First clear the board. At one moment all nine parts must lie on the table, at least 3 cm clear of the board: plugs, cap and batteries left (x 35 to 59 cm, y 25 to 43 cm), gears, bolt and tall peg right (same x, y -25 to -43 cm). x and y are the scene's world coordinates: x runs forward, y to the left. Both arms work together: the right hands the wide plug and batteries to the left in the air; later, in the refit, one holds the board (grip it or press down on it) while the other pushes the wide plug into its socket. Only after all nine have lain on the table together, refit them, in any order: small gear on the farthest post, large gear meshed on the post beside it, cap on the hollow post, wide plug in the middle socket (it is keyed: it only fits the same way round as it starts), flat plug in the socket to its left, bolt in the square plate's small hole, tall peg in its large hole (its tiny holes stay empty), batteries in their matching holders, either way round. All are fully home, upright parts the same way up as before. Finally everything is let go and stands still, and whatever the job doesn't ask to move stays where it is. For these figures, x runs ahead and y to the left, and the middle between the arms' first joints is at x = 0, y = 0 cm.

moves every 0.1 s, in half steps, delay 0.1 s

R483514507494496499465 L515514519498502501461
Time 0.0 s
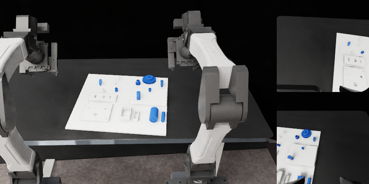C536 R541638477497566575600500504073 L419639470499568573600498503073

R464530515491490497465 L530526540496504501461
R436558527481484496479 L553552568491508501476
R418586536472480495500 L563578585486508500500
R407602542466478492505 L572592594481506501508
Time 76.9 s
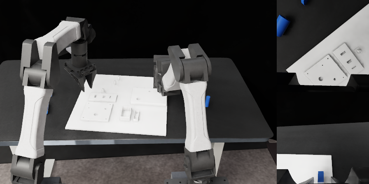C536 R529685524505534594600500495035 L451665482489599509572501569032

R494514499 L500484500507496503500
R494510499 L499484496
R496504501 L501484494
R496500501 L499486496
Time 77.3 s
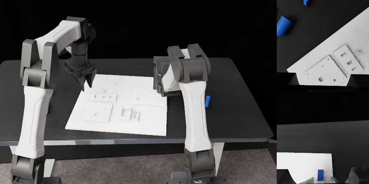C536 R529687524505535593600500495035 L451664482488599510570501571032

R496500501 L499492496
R496502498 L499500496
L499506496
L499510496
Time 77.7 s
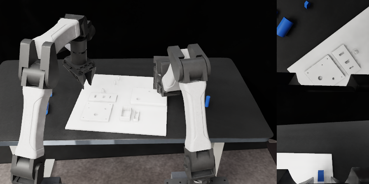C536 R529686524505535593600501495035 L451662482488598513570499571032

R496502498 L501508497
L501508497
L501508497
L501508497
L499506498
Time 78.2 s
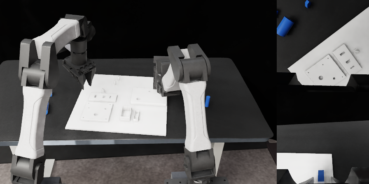C536 R528686524505535594600501495035 L451662482488598512570500571032

L500504500
hold
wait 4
R502502499500500500465
R500502500500500500465
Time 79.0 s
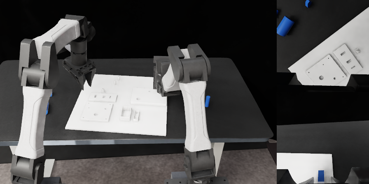C536 R528686524505535594600501495027 L451662481488599512570500571032

R501502497499500498480
R501502497499500498491
R502502499499500498491
R502502499499500498491
R498466501506500501491
R497432502514498503491
R480418489517492503491
R465408478517488503491
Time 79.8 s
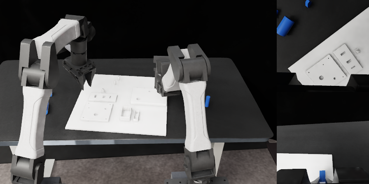C536 R528685524504534594600501495010 L451662481488599512570501571032

R431422453517476503491
R399444431514466503491
R380468413510456500491
R374476407509454499491
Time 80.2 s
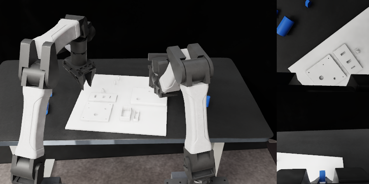C536 R517677517492528596600503507010 L451662481488599512570501571032

R379472411509454499491
R384470415512456499491
R389466419513458501491
R392468416513460501491
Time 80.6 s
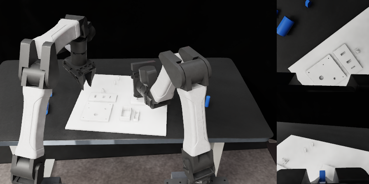C536 R497678502469526591595503531010 L451662481488599512570501571032

R389466411511458502491
R384464408513456501491
R386462408513456501491
R389464409513458501491
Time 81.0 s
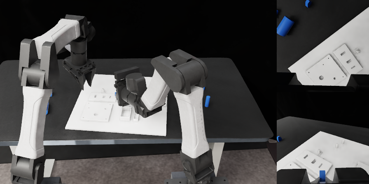C536 R477677488448524582585503552010 L451662481488599512570501571032

R401466430511464502491
R408466451512470504491
R426470490511482505491
R430472521509490503491
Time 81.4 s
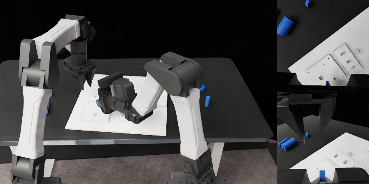C536 R461676476433522571573502568009 L451662481488599512570501571032

R449480532508496502491
R465484531506498501491
R481488518
R488488511
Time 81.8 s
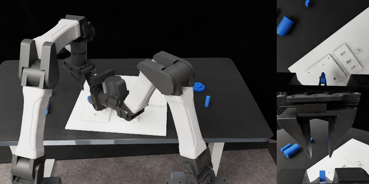C536 R453675480431519570572502570009 L451662481487599511570501571032

R491486508
R491486508
R492486506
R493488505
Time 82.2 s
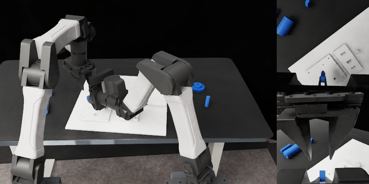C536 R453675480431519570572502570009 L451662481487599511570501571032

R497492502
R498494501
R498496501
hold
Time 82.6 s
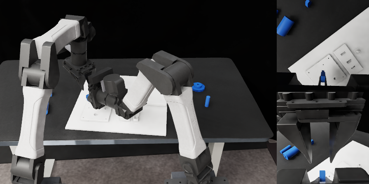C536 R452674481431519570571501570009 L451662481487599511570501571032

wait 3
L501516502
L501532502500502500500
L497542499
L494542495
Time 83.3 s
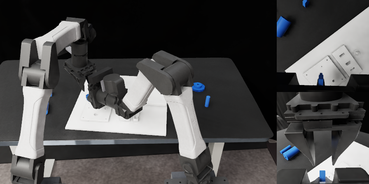C536 R452674481431519570571501570009 L451666483488598512570500571032

L493534497
L491530497
L491524497
L493524497
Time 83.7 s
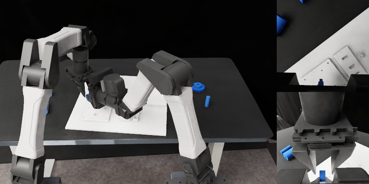C536 R452674481431519570571501570009 L451672483488599512571500571032

L494514495
L495506496
L495500496
L496500498
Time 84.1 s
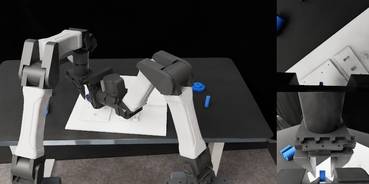C536 R452674481431519570571501570009 L451674483488599512571501570032

L496500498
L496500498
L496500498
L496498498
L497496499
L496496501
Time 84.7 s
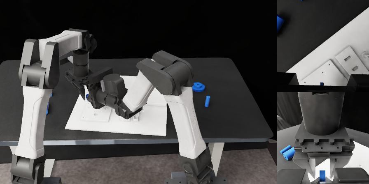C536 R452674481431519570571501570009 L451675482487599511572501570032

L497494502
L497494502
L498494501
L498494501
L498494501
L498494501
L500494500
L500494500
L501496502
L500496500
L500496500
L500496500
L500496500
L500496500
L500496500
L503496501500500500468
L504498499500500500468
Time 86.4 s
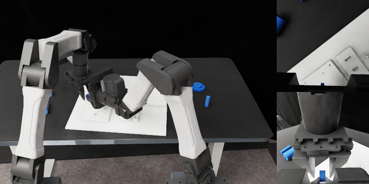C536 R452674481431519570571501570009 L450675482487599511571501570024

L504498499498500501484
L504498499498500501491
L504498499500500500491
L506498501500500500491
L506498498
L504498499
L504498502
L505498504
L502498503
L501498504
L501498504
L502498503
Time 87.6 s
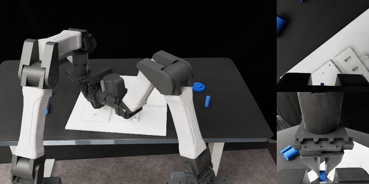C536 R452673481431518570571501570009 L450675482487599511571501570009

hold
R503504498
R503504498
R503504498
R503504498
R503504498
R503504498
R503504498
R502506496
R502506496 L500504500
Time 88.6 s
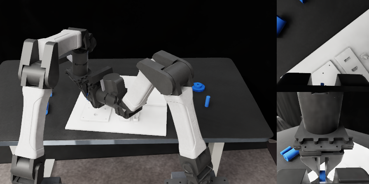C536 R452673481431518570571501570009 L450674483487598512571501570009

R503506498 L500504500
R503506498 L500504500
R503504498
R502506496499500498520
R502504496499500498520 L500504500
R503504498499500498518 L501504497
R498496501 L499508496
R497492502 L497508495
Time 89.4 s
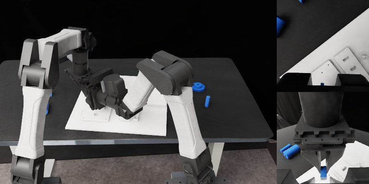C536 R452674480431520570571501570030 L451673483488598512571500570009

R497492502 L497508495
R497492502 L497508495
R497492502 L497508495
R497492502 L497508495
R497492502 L498508494
R497492502 L498508494
R497494502 L499508496
R519466482506500505500 L499506496
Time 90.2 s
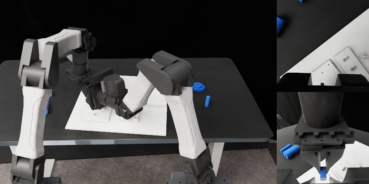C536 R452674480431520570571501570029 L451674483487599512571501570009

R540440463510500510500
R563426462509504513500 L473500504499502498491
R571426476505508514500 L448496509499504498491
R594466503488516503500 L425496510499508498491
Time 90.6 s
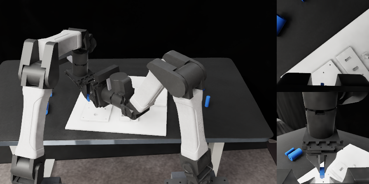C536 R458665475430513571571501570029 L450675482488599510571501570009

R622504530471526493500 L406498511500510500491
R648536549457532483500 L383498502499518498491
R650544550452534482500 L368494495498526497491
R647536552453536484500 L353488491497534495491
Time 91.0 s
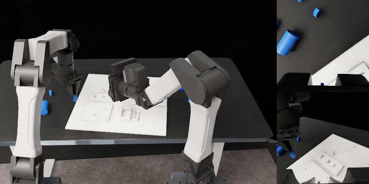C536 R479667479444533576582505558029 L434677483489599507572503569009

R640512559458536488500 L347482493499538496491
R633496545462534490500 L346482491499542496491
R627496527461532493500 L347484493498546494491
R630496527463532492500 L353484501499546496491
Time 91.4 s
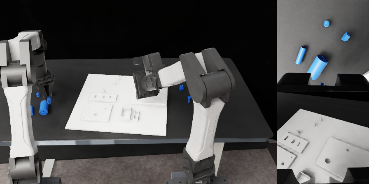C536 R506674484468563571593508536029 L408677481493600504579503561009

R636494540462534490500 L357486503501544494491
R639492555465536488500 L382506505502538496491
R641502554464534486500 L405526507505534497491
R633510545467530487500 L442542508502526499491
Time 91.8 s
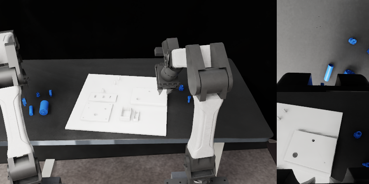C536 R528673487486581557599508513029 L386679479498600501587502549009

R626512542471526486500 L465546512502520499491
R605516537477522487500 L480534514502514499491
R590522533480518489500 L487526509502510499491
R566528523485512493500 L488518508502506499491
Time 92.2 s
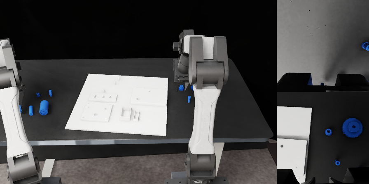C536 R546673493498590544600504498029 L382687479500600499591501541009

R552532515487510495500 L488514508
R534528508491506497500 L491510504
R524520507495504496500 L489504505
R521516505 L489500502
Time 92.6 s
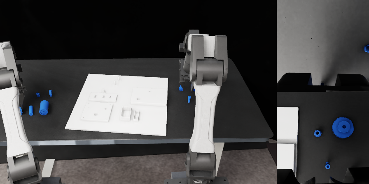C536 R551676494501592540600502494029 L381689480500600499592500540009

R519514506 L491500501
R519514506 L491500501
R519514506 L491500501
R518514505 L491500501
R512510504 L493500500
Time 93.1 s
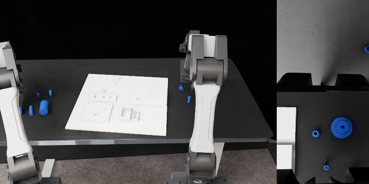C536 R553677495502592539600501493029 L381689480500600499592500540009

R507504503 L497500502
hold
hold
hold
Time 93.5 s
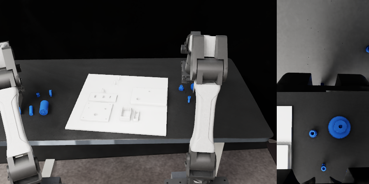C536 R554678495503592538600500492029 L380689480500600499592500539009

L502500503500500500514
L505498504500502500514
L505440504513502505513
L505378504528502512500
L524354481533504513500
